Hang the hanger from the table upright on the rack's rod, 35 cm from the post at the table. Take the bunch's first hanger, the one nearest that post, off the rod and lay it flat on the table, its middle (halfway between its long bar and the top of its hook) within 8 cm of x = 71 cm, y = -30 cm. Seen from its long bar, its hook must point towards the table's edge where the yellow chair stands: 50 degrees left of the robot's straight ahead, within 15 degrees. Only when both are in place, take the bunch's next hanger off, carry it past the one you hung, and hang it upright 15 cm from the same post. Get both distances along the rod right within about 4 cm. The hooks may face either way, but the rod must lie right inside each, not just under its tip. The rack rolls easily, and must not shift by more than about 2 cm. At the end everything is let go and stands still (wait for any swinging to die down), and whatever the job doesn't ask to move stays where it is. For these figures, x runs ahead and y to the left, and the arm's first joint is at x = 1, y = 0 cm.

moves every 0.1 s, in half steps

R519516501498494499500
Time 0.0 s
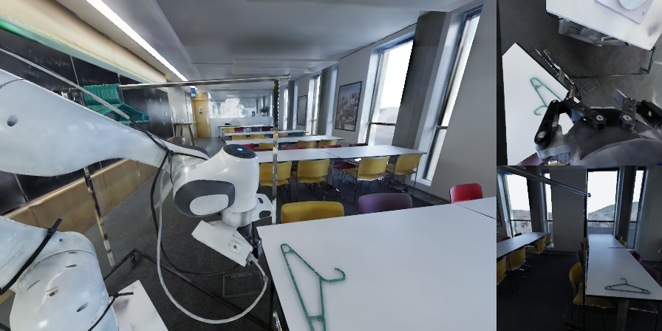C517 R488603357492597522413483546088e394499291

R537532504500490497500
R561550507499482494500
R580562508497478493500
R591568510497476493500
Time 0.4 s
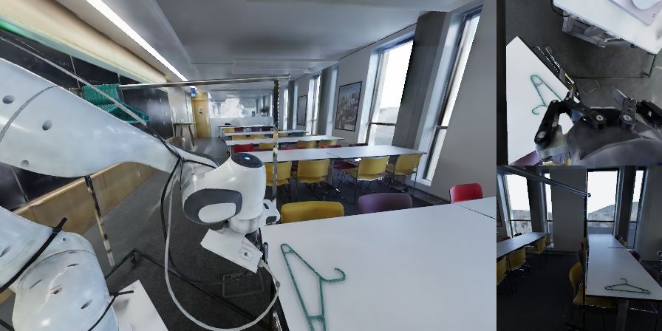C517 R494609357493598521409485540088e400497295

R575550509498482496500
R578552511498482496500
R582552512497482493500
R591558513499478492500
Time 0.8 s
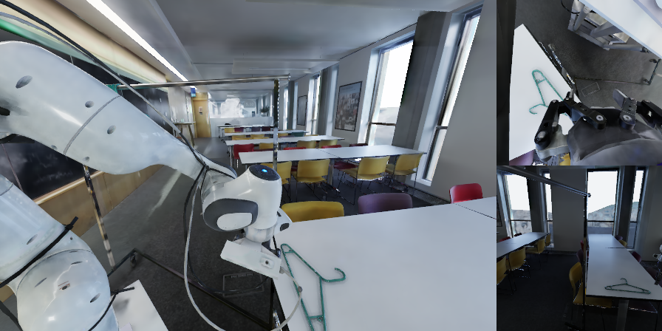C517 R502617358493598519406487532088e412494305

R575546509499484492500
R579550506497482493500
R583554507499480492500
R592560508499478492500
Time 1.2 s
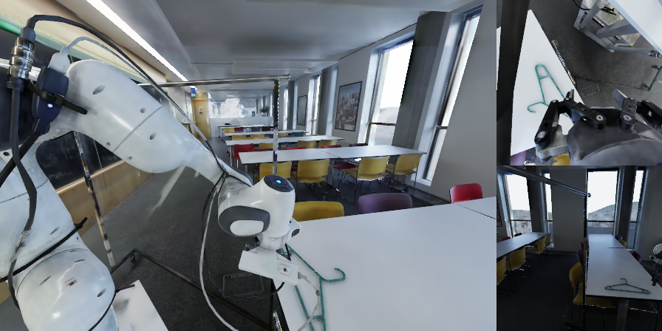C517 R511624360493598519403489523088e421495317

R575548504496484492500
R581552503494482491500
R584556505495480489500
R592560508498478489500
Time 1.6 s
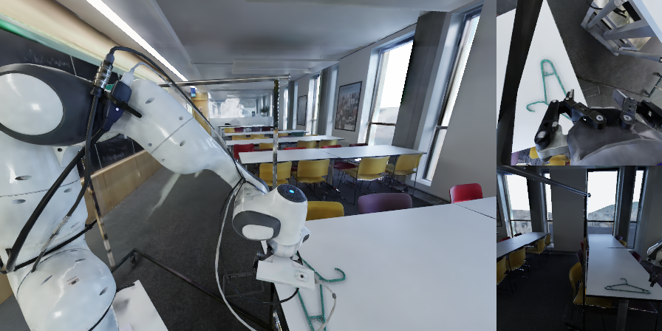C517 R518630360494598518402491517088e428497329

R577548505497482490500
R580554505496482492500
R584558505497480490500
R591562506499478492500
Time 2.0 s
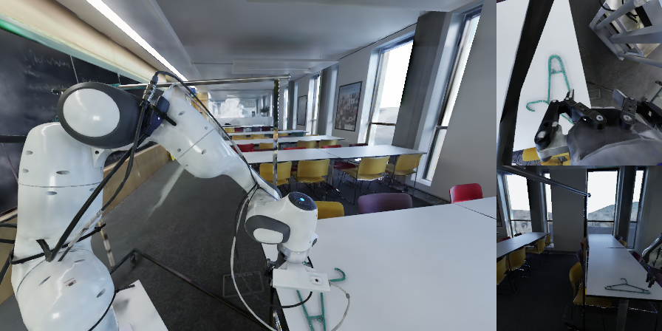C517 R527637361495599516401494508088e436502341

R577550503499484492500
R574556503499484492476
R570554505500484493476
R569552510503484492479
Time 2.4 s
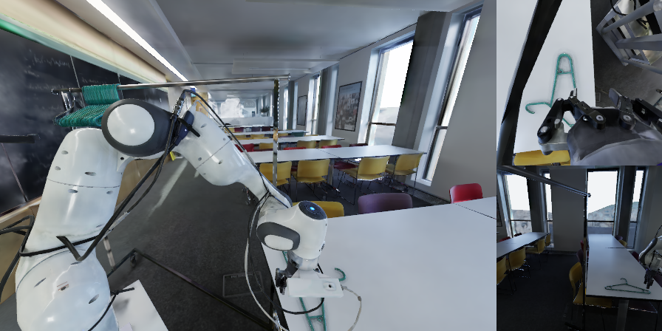C517 R535645361496599514400496500075e444509349

R566548507503486492489
R557540506502490494500
R548536505502492494480
R540530506502494494480
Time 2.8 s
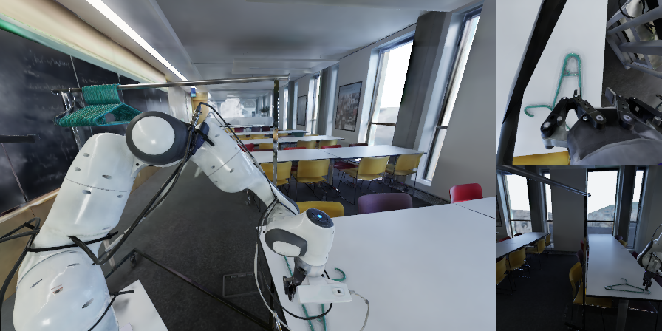C517 R541652361496599512400497494056e450515352

R533526506505494493483
R530522506505496493493
R528520505505496493500
R527518504503498495500
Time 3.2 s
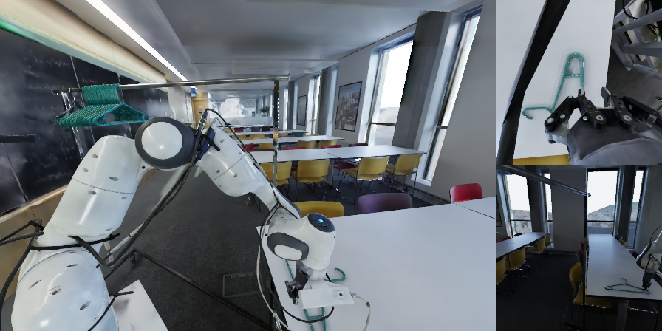C517 R542656362496599512400497492044e453518354

R527518504503498495500
R525514506505498493500
R523510506505498493500
R521504505505498493500
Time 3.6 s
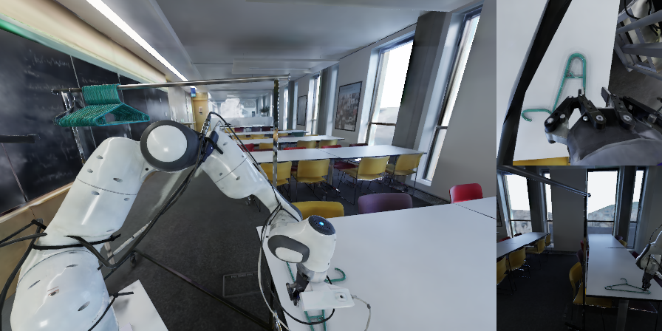C517 R543658362496599512400497492044e454519354

R519500504503498495500
R519498504505498496500
R519498504505498496500
R517500504505500496500
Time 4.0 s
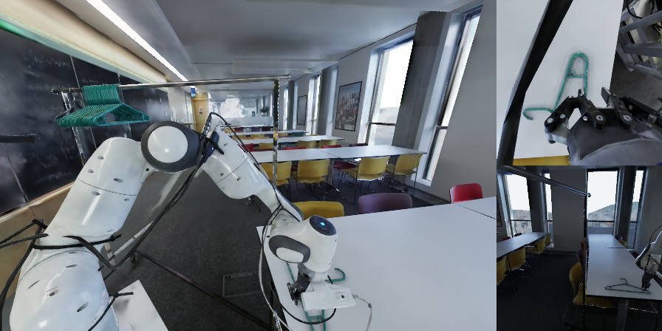C517 R544658362497599513400499491044e455520354

R512500501
R504502501
hold
hold
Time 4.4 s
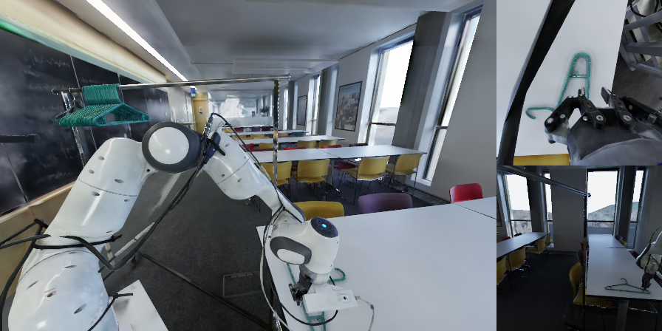C517 R546658362498599514400500491044e455520354

hold
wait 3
R499504502
R500510503
R502514504
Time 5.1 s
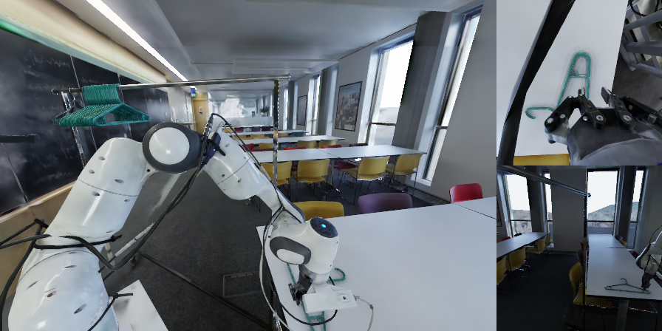C517 R545658362498599514400500491044e455520354

R502518504
R504520505
R504518505
R507518505
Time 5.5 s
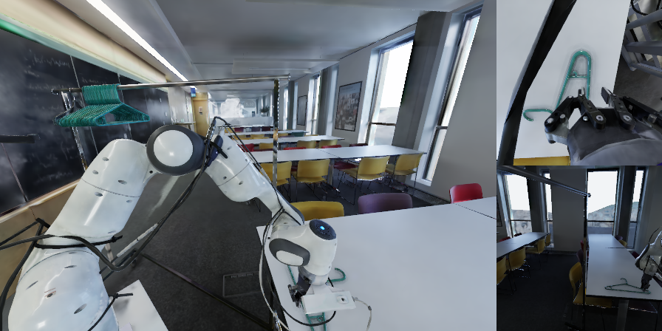C517 R545661363498599514400500492044e456522355

R507518505
R507516505
R507518505
R507518505
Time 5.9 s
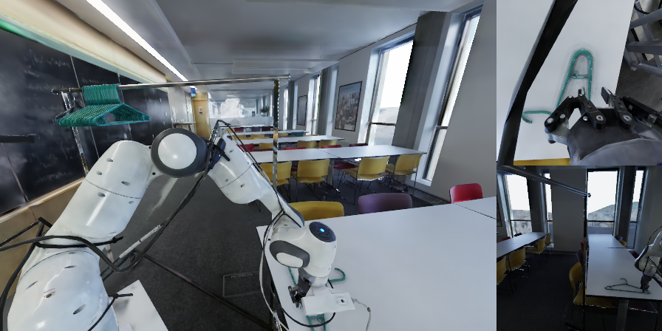C517 R546664364498599514400499492044e458523356

R507518505
R507518505
R507518505
R507518505
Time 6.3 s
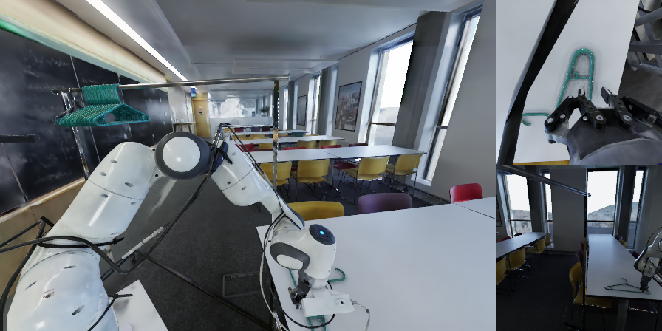C517 R546666365498599514400499492044e459525356

R507518505
R507518505
R505516503
R505516503
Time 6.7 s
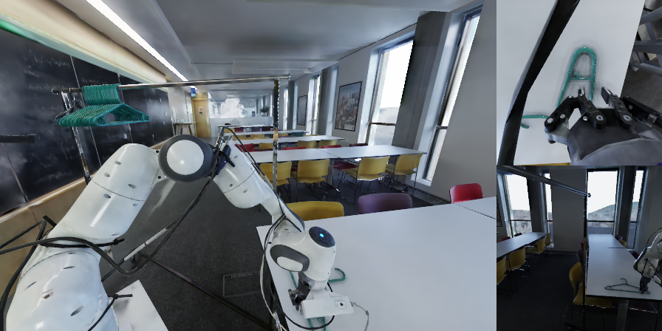C517 R546669365498599514400499492044e460527357

R504514501
R504512501
R504512501
R504510501
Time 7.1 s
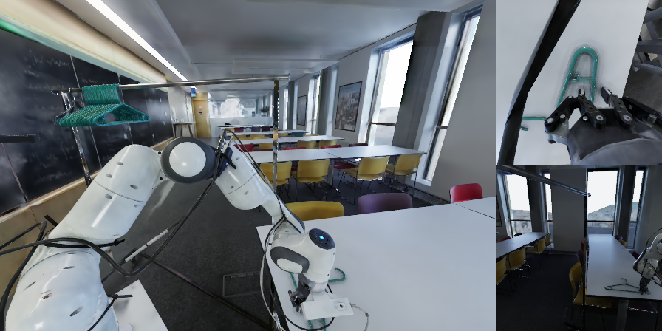C517 R546670365498599514400499492044e461528357

R504512501
R503516500
R503518500
R501522498
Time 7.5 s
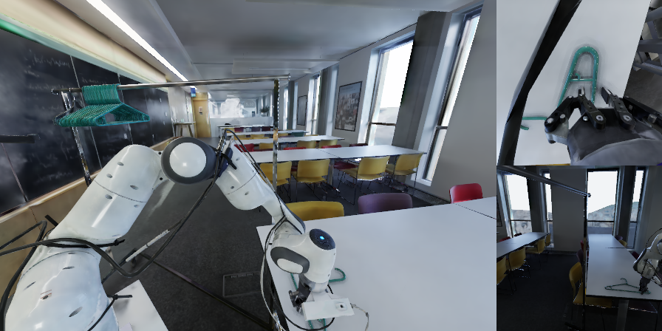C517 R547670366499599515400500492044e461528357

R500500500
hold
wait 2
R500500500500500500460
R500500500500500500460
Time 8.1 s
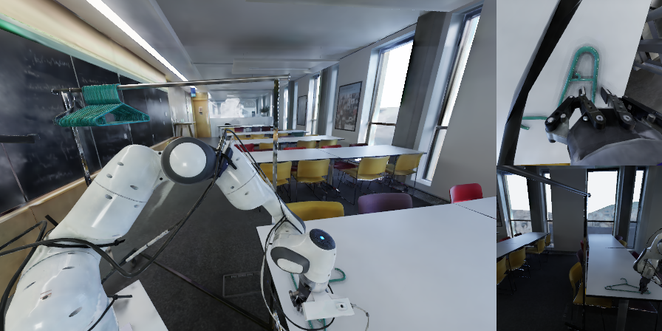C517 R547670366499599515400500492036e461528357

R498502499500500500460
R497504498500500500469
R495500497499500502479
R495500497499500502488
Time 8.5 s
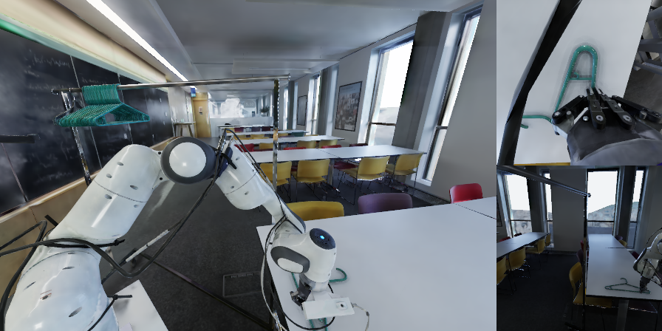C517 R547670366499599515400500492009e461528357

R495500497499500502491
R495500497499500502492
R495500497499500502492
R495500497
R495500497
R495500497
R495500497
R495500497
R495478497
R494456498
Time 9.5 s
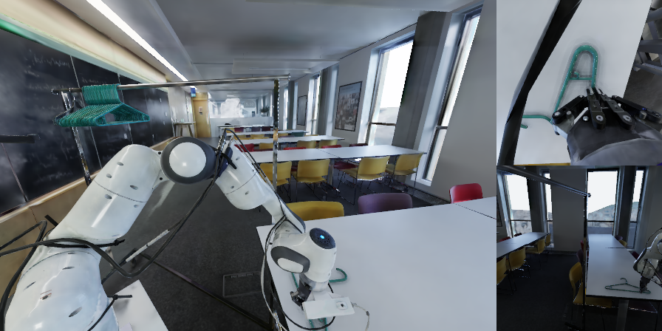C517 R547669366499599514400500491009e460527357

R487414505500502497492
R478376514501504496492
R453350535502504490492
R429338555504506483492
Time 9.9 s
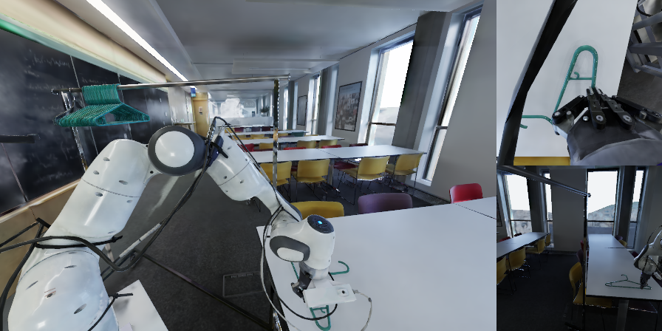C517 R548657367503599512401504491009e454520355

R429378548505504486492
R413390554504506481492
R404398557503506475492
R395394563502508470492
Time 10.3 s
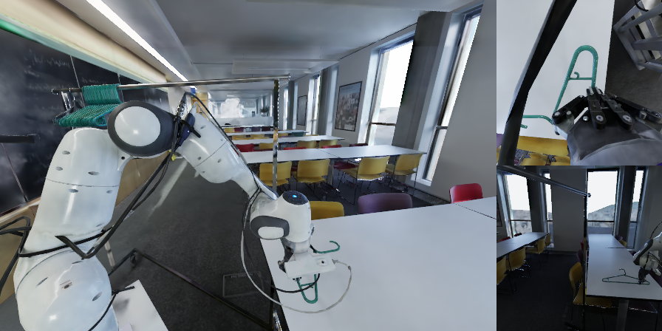C517 R539642375513599511401514491009e440508350

R381384578503508468492
R404410560508506479492
R410418552511506481492
R431436532512506486492
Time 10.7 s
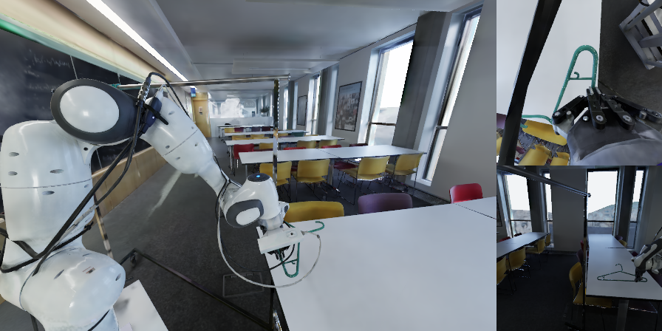C517 R527631384524597509404525491009e428500342

R439436531509508484492
R440440536510508485492
R430430551512506484492
R438436547513506485492
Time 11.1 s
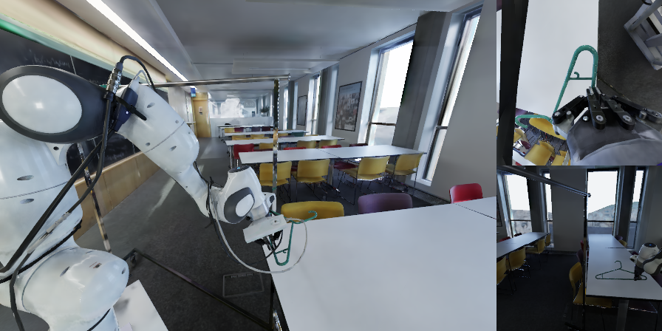C517 R520622389535593508407536492008e423496329

R424420556513506482492
R415406562511508478492
R404392567507510473492
R400382569505510469492
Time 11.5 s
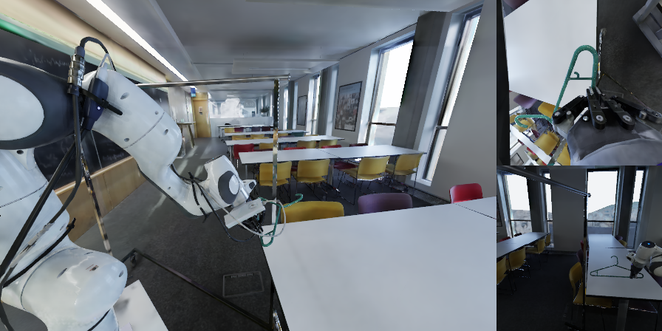C517 R509613399544589510411545493009e419494319

R401378567503510468492
R405378562504510466492
R409380560504512466492
R413380561504512466492
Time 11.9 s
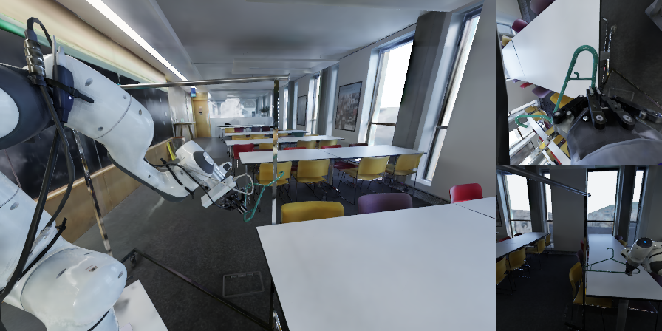C517 R492595412561579509421561495009e411494309

R415378565501510467492
R419374570503510465492
R423372575501510464492
R426372577501510464492
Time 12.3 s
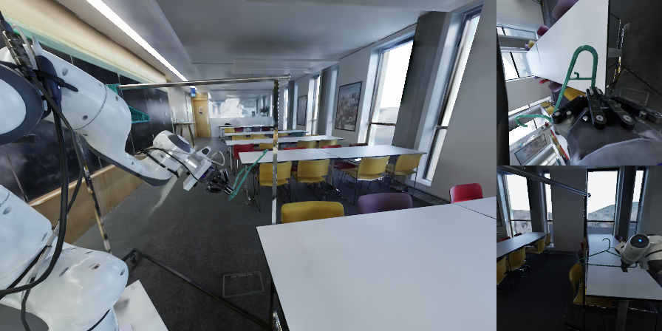C517 R479577422574567507433575497009e406494308

R428372579500508466492
R431372581501508467492
R433374585501510467492
R436376587500510466492
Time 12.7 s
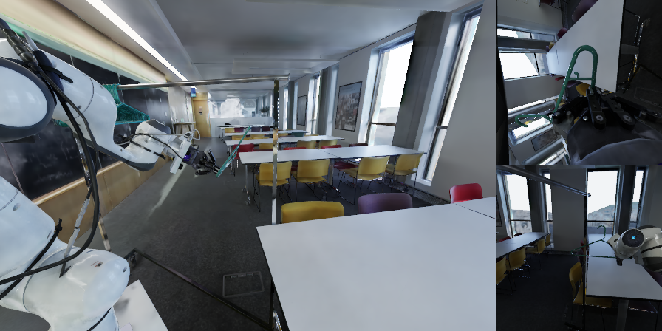C517 R470560431584554506446584498009e404493311

R438376588500510466492
R441376591499510467492
R443374592499510467492
R444372590500512468492
